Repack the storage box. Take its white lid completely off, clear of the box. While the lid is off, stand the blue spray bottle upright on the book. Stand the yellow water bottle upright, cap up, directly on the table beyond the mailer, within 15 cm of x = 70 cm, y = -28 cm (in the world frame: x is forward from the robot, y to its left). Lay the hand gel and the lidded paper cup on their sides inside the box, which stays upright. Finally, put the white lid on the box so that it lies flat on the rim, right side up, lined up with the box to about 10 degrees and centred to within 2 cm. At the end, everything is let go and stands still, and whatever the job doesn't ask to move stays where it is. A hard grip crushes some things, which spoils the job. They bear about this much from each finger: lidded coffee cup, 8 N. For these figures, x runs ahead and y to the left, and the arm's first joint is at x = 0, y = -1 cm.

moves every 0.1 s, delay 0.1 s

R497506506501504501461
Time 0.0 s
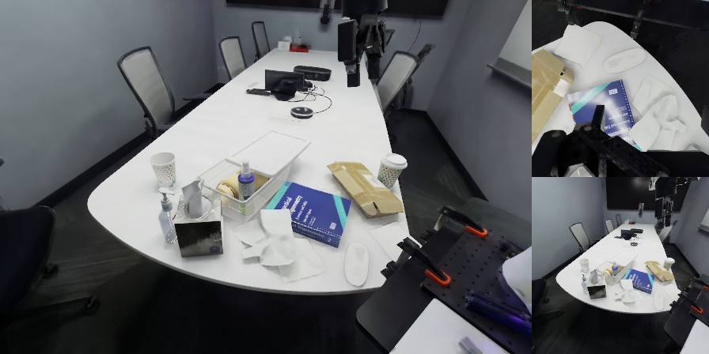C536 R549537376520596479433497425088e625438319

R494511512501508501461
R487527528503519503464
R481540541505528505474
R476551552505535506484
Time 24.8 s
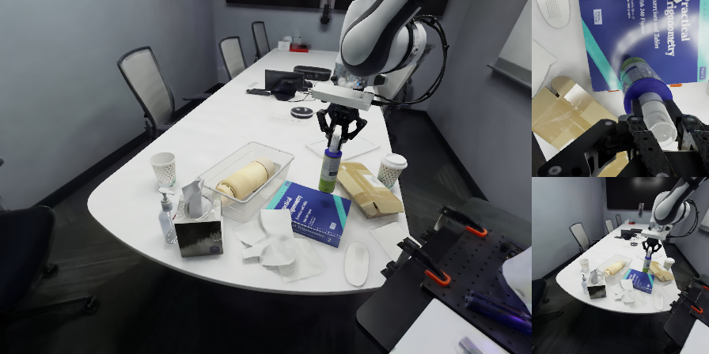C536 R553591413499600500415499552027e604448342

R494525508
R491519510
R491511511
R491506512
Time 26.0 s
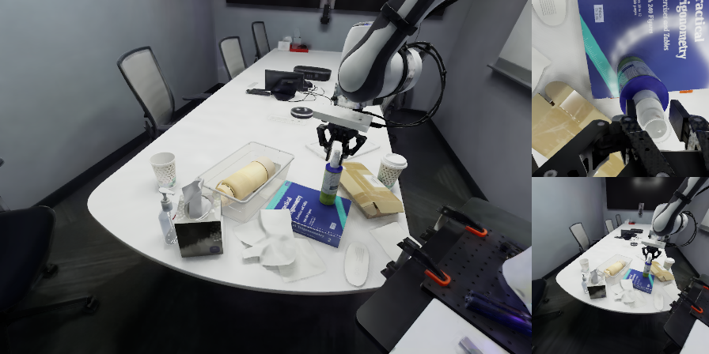C536 R554601413498600502414497551046e599452347

R495501506500500500540
R498500502500500500534
R500500499499500499524
R501499498499500499515
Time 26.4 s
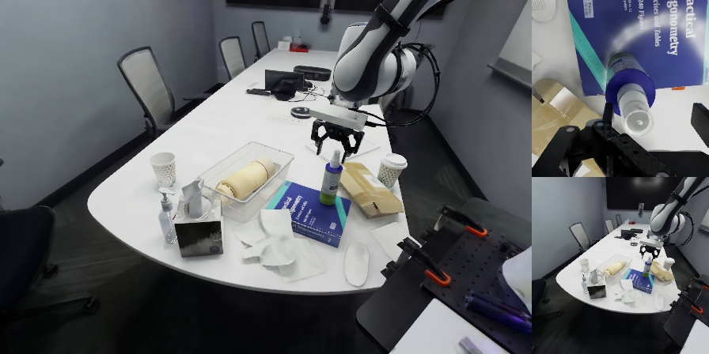C536 R552602415497600502414497551082e598453348

R502498498499500499506
R502498497
R502498498
R501498498
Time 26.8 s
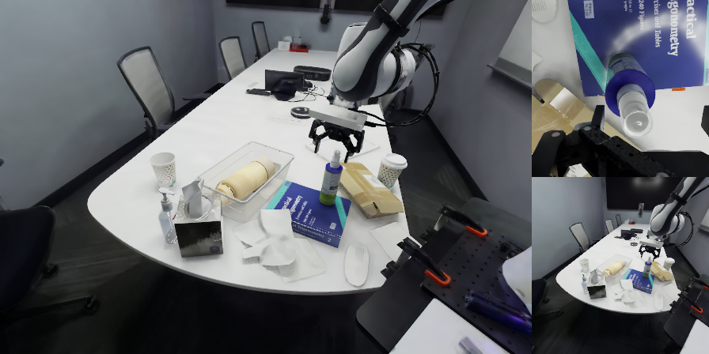C536 R552602415498600502414497551088e598453348

R501498499
R501498499
R501498499
R501498500
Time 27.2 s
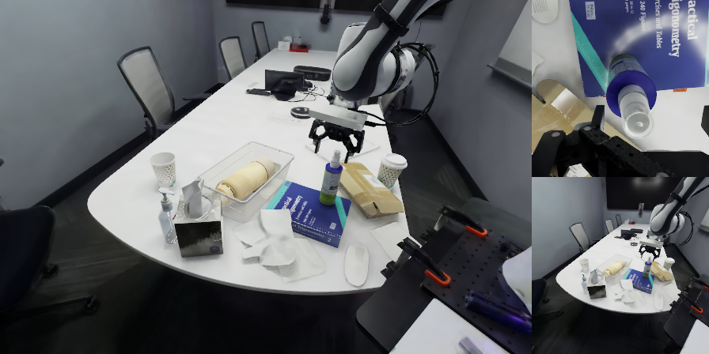C536 R552602415498600501414498551088e598453348

R501498500
R501498500
hold
hold
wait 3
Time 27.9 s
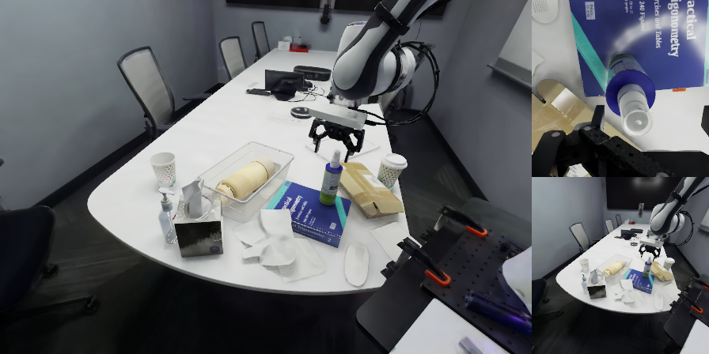C536 R552602415498600501414498551088e598453348

hold
hold
hold
hold
